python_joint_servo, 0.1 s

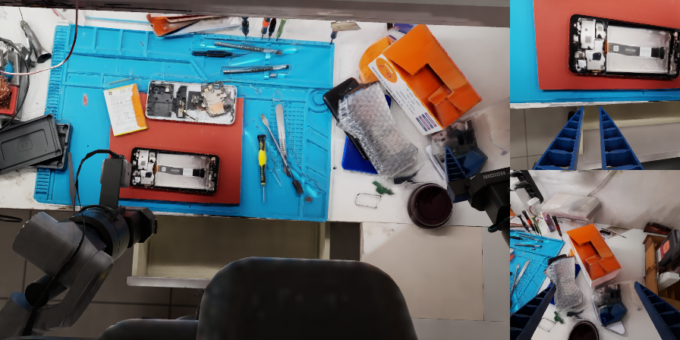R joints 19 -22 -34 -141 123 -71 70, 337 -328 225, 78 20 -60, 25 -97 1, 101. L joints 16 38 -17 -134 -155 -75 -122, 233 219 33, 33 -14 -93, 0 -99 15, 19. Camera 138 7 1120, 17 1 -99, 4 -100 0
right.servo_j([0.331, -0.385, -0.587, -2.468, 2.143, -1.234, 1.226])
right.gripper.move(0.101)
left.servo_j([0.275, 0.666, -0.294, -2.336, -2.702, -1.308, -2.123])
left.gripper.move(0.019)

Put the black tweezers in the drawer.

left.servo_j([0.330, 0.659, -0.100, -2.295, -2.693, -1.291, -2.047])
left.gripper.move(0.020)
